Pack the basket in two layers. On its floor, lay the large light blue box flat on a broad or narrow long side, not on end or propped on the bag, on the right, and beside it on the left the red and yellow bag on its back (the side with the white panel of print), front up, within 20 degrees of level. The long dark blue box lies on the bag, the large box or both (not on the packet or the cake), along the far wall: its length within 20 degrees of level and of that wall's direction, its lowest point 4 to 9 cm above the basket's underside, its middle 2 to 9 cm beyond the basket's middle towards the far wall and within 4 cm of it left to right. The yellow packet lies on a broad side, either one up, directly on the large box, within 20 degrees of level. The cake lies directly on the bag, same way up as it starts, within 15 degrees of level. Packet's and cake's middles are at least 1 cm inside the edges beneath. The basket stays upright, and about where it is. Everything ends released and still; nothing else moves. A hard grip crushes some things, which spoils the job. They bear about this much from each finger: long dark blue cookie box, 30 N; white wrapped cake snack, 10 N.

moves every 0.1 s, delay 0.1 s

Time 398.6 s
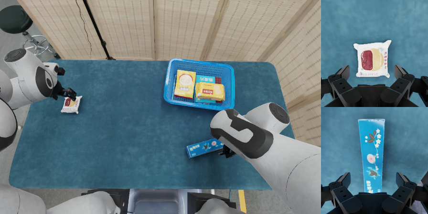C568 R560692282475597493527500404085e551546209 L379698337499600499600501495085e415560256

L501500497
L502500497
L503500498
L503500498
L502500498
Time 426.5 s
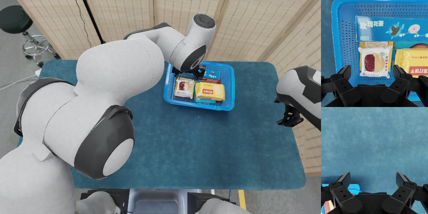C568 R613658305500600500485500401085e559546211 L529678356497600503599503486080e461572267

L502502489496500497500
L502501491497501497500
L501500493498502498500
L499498496
L498497499
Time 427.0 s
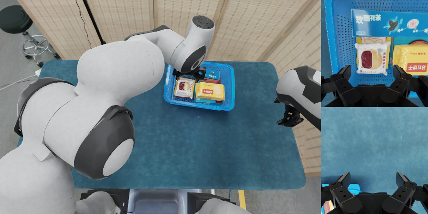C568 R613658305500600500485500401085e559546211 L530679354499600500599501486080e461572267

L497496500
L497496500
L498497499
hold
hold
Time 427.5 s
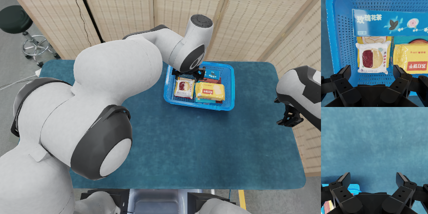C568 R613658305500600500485500401085e559546211 L529678354500600500599500485080e460571266

hold
L501501501
L501501502
L501501502
L501501502
L501501502
L501501501
L501501501
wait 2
L482495490500500500505
L463489479500500500505
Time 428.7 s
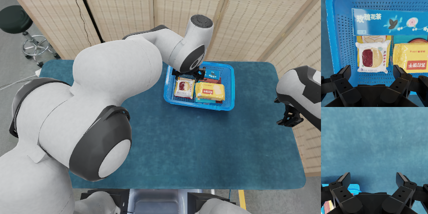C568 R613658305500600500485500401085e559546211 L529678353500600500599500485080e460570265

L445482469500500500505
L433475461
L428471456
L428470454
L430472453
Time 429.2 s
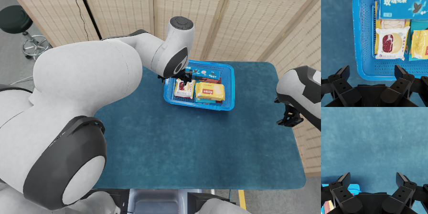C568 R613658305500600500485500401085e559546211 L509672344501600499599499486085e451559253

L432474454
L433476455
L433476456
L436477458
L439477460
